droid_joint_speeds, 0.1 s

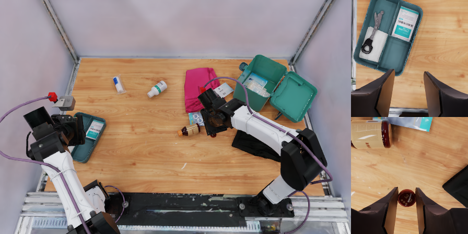R joints 38 91 67 -44 10 19, 275 -112 103, 39 10 -92, 30 -95 2, 25. L joints 35 47 54 -55 22 24, 204 381 208, 71 3 -70, 3 -100 -1, 43. Camera -170 18 979, 50 2 -87, 2 -100 -1

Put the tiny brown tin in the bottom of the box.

[-0.38, 0.07, 0.17, -0.07, -0.02, -0.04, 1.00, 0.00, 0.00, 0.00, 0.00, 0.00, 0.00, 0.50]
